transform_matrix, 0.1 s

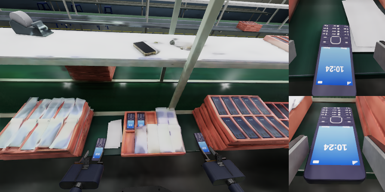R 373 -378 84, 91 4 -41, 4 -100 0, 56. L 386 273 64, 87 -5 -50, -5 -100 1, 80. Camera 203 37 754, 67 -8 -74, -6 -100 5
right matrix: 0.405 0.038 0.914 0.373 0.012 -0.999 0.037 -0.378 0.914 -0.004 -0.405 0.084; gripper: 0.056
left matrix: 0.497 -0.052 0.866 0.386 -0.020 -0.999 -0.048 0.273 0.868 0.006 -0.497 0.064; gripper: 0.080

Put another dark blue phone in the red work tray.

right matrix: 0.414 0.054 0.909 0.378 -0.006 -0.998 0.061 -0.365 0.910 -0.031 -0.413 0.084; gripper: 0.051
